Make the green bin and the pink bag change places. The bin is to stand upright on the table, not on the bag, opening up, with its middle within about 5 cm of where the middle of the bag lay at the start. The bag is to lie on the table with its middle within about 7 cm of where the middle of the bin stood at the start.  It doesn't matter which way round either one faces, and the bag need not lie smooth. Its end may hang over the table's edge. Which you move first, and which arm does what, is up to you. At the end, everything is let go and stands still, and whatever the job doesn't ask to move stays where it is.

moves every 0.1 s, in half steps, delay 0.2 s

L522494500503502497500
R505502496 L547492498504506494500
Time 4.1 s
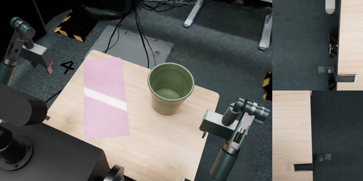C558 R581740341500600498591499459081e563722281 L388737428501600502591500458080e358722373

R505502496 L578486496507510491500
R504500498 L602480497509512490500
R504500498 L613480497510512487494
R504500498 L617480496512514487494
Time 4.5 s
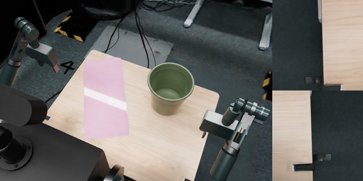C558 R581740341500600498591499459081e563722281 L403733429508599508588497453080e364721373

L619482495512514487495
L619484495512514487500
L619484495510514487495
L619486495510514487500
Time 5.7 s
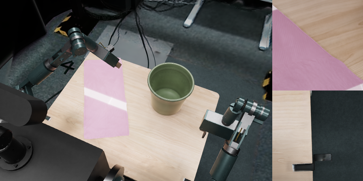C558 R581740341500600498591499459081e563722281 L478724429541587527571488431066e386711378

L616504494509510490495e537458522
L619506495511510489495e533452528
L604506496510512492495
L595508494508510493500
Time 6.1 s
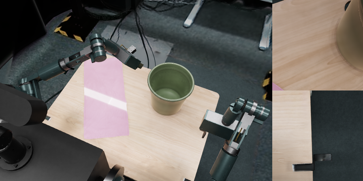C558 R581740341500600498591499459081e563722281 L507725429552580531564488424063e395702382

L569508494507506495500
L543506493504504498500e511464521
L519506494e500472526
hold
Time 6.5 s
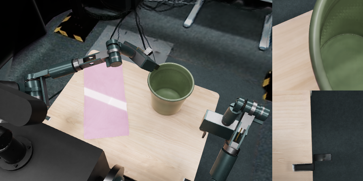C558 R581740341500600498591499459081e563722281 L523725428558575532560487421060e401696383

L501504497
L501504497
L500502496
L501504497
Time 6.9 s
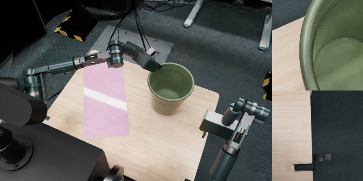C558 R581740341500600498591499459081e563722281 L523725429558575532559488420060e401693385

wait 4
L504520505500500500493
L509540511500500500493
L512556514500500500491
L515562516500500500492
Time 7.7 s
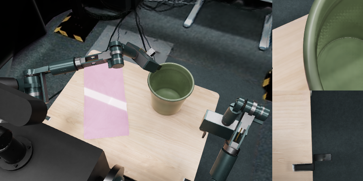C558 R581740341500600498591499459081e563722281 L524729430557576532560489421055e402693385

L512552513501500502494e508488503
L509536507501500502495e507486506
L507530508500500500495
L507530506
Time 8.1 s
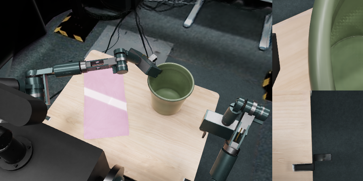C558 R581740341500600498591499459081e563722281 L527740432557575532559489420046e403693384

L503516501500500500460
L502502499500500500460
L500500500500500500479
L500500500500500500487
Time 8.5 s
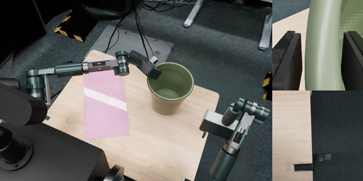C558 R581740341500600498591499459081e563722281 L528744433558575532559489420014e404692383

L500500500500500500487
L500500500500500500487
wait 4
L490480502
L480462504
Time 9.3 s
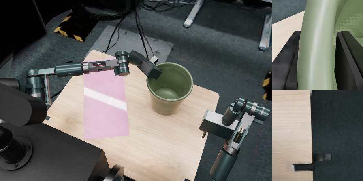C558 R581740341500600498591499459081e563722281 L528744433558575532559489420014e403692384

R484500513502496499500 L454460510
R465502525502494499500 L431466515
R438502545504490500500 L411476519500496500490
R419502561506486500500 L396484521
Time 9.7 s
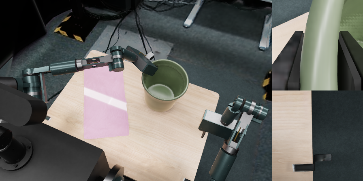C558 R578740343500600498592499461081e561722283 L518736434557575532559490420013e395696388

R411502567504484500494 L391490523
R405502569504482500494e466490538 L389494524500496500490
R403500570506482500495e466488538 L389498524e413540494
R405500569506482500500 L391500523500496500490e416538489
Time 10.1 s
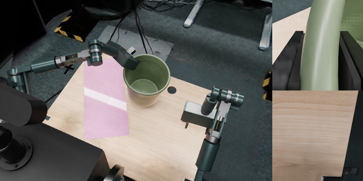C558 R559741357501600502596500472077e553721290 L495733439556576534561490421013e376703391

R403502570507482501500 L390502521
R403502570506484500500 L388504522497496499490
R403500570506484500494 L389502524
R401500570506482500494 L389502524500496500490
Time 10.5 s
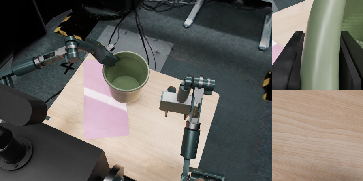C558 R539742373500600507599501484074e544718298 L472732444556575534562489422013e356709390

R403500570506482500495 L388502522e412508480
R403500570506482500500 L388502522501496502490e413506477
R402500568504484500495 L388502522
R402500568504484500500e473454545 L388502522500496500490
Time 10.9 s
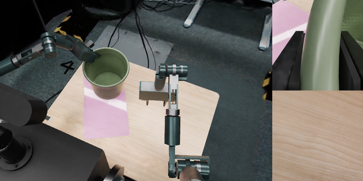C558 R518742388499599512600501497068e534712307 L448733448555576536564490424013e336709388

R413498561506484500500e485454543 L399502522
R429498555506486498500 L412504518498496501490
R450498536502492499500 L438502512
R467498520502494499500 L460502508
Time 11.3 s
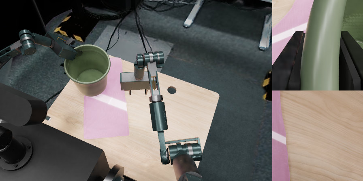C558 R499743402498599516600501509065e528704315 L426733452554576536565490425013e320707384

R485500510e513486510 L482500503e490502491
Re518492508 Le502506495
R503498503
hold
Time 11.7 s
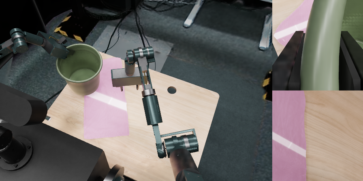C558 R494742405498598517599500512065e526700318 L421733453553576537566490425013e314706382

hold
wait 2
R496522500
R491542499
R485572495
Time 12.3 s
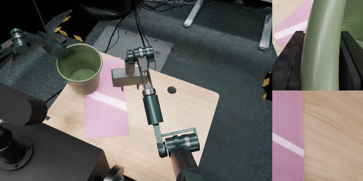C558 R494743406498598518599500512065e526700318 L421733453553576537566490425013e315706382

R481594495e507516486
R484598493e511512489
R491592495
R493576494
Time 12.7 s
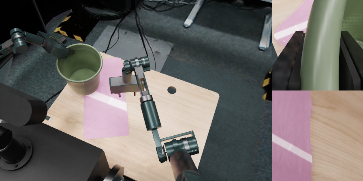C558 R490762405497598518599500512065e526703315 L421733453553576537566490425013e315706382

R496562495
R499540498
R499524498e513494505
R500516500e516492508
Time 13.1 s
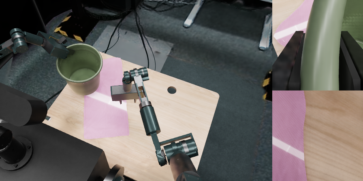C558 R491775405498598518599500511065e526705314 L421733453553576537566490425013e315706382

R504514500
R502508499
hold
hold
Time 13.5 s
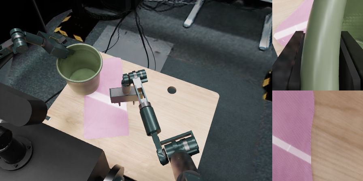C558 R489778405497598517599500512065e527704314 L421733453553576537566490425013e315706382

hold
R500510500500500500482
R498520501500500500482
R498520501498500501490
R500516500498500501494
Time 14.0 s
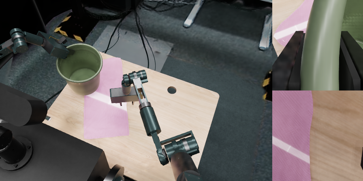C558 R490780405498598518599500511049e527704314 L421733453553576537566490425013e315706382

R500512500
R497512499e512496504
R499506498500500500460e512496504
R505500502502500499460
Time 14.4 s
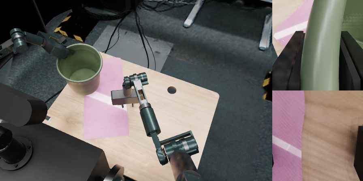C558 R489784404497599516599501512045e526704314 L421733453553576537566490425013e315706382

R500500500500500500479
R500500500500500500493
R500500500500500500493
R500502500500500500493
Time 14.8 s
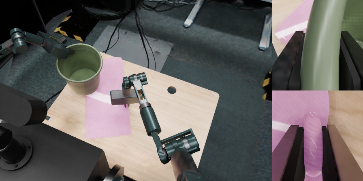C558 R489783405497599517599501512009e527703315 L421733453553576537566490425013e315706382

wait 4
R520490501500498500493
R539482501500494500493
R558482504500490500493
R571484504500488500493
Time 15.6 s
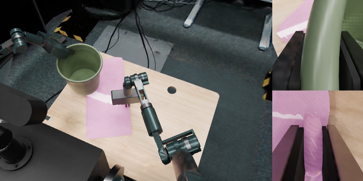C558 R493782405497598517599501514009e531704314 L421733453553576537566490425013e315706382

R587490506500486500493
R597498506500486500493
R604500505502486499493
R604500505502484499493
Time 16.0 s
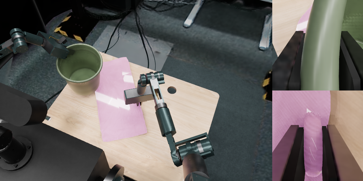C558 R510780406495598516597501525009e542705313 L421733453553576537566490425013e315706382

R602500506499484498493 L520504490
R602498506499484498493 L537508480
R600498507500484500493 L551510471
R602500506500486500493 L556512468
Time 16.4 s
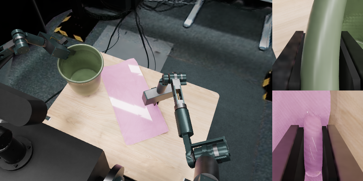C558 R531780407493599516592500539009e553703311 L424734451553576537566489426013e318708382

R602500506500484500493 L556514468
R600500507500484500493 L554516469
R594502507500486500493 L540516477
R587502508500486500493 L528516484
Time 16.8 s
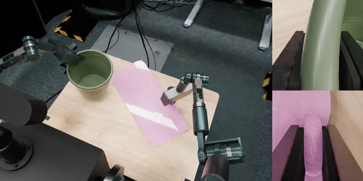C558 R550780408491599515587501549009e561699312 L435737446553576537566489426013e325712381

R567504505500490500493 L521516487
R549506504500492500493 L519518488
R540508503500494500493 L514520492
R534508504500496500493 L510520494
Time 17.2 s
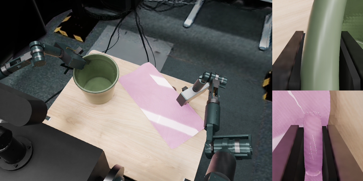C558 R568781409490599514582500557009e564692315 L441739443554576537566489426013e330714380

R517504504 L505512496
L500506496
L499504498
hold
